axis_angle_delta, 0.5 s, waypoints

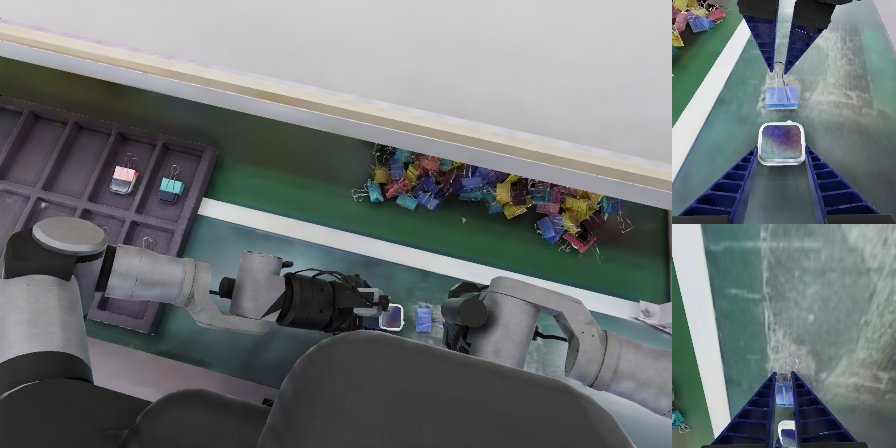R 272 -155 37, 16 -3 -99, -99 -8 -15, 18. L 249 -40 27, 14 -81 -57, -98 -17 0, 50. Camera 130 26 876, 31 8 -95, 25 -97 0

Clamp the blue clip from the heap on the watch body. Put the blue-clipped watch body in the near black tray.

right position: -0.3 -0.3 -1.4; rotation: 0.97 0.25 -0.04 7.9; gripper: 0.0
left position: 0.1 -1.2 -0.8; rotation: 0.35 0.92 -0.16 0.5; gripper: 0.8
